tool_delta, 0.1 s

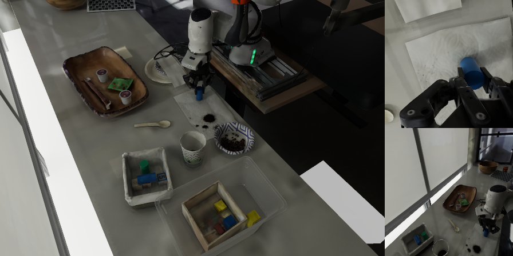R 28 821 915, 0 100 0, 97 0 23, 29. Camera 871, 0 76 65, 100 0 0

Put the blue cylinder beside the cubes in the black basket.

R500500500500500500471
